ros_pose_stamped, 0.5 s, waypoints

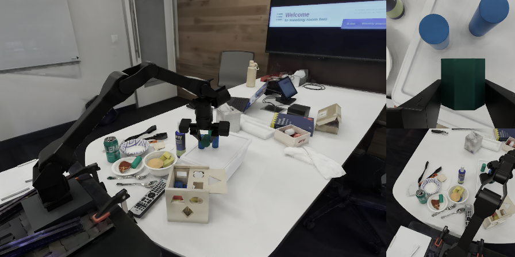R 518 -83 192, 27 16 -95, 54 -84 1, 34. Camera -63 -586 617, 64 63 -44, 70 -72 -1
pose: {position: {x: 0.5176, y: -0.0832, z: 0.1918}, orientation: {x: -0.948, y: -0.276, z: -0.153, w: 0.041}}
gripper: {position: 0.0337}

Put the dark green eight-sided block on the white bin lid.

pose: {position: {x: 0.5253, y: -0.0878, z: 0.1491}, orientation: {x: -0.950, y: -0.270, z: -0.155, w: 0.040}}
gripper: {position: 0.0198}
